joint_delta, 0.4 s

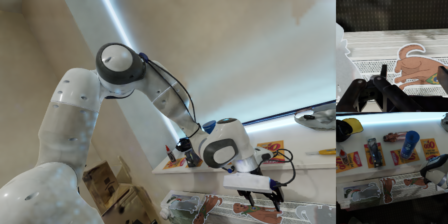R joints -17 40 -4 -128 15 166 -41, 471 -197 -81, -2 2 -100, -9 100 3, 74. Camera 44 -459 400, 64 77 -4, 67 -59 -45

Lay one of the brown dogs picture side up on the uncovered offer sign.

R493549519496481566454499
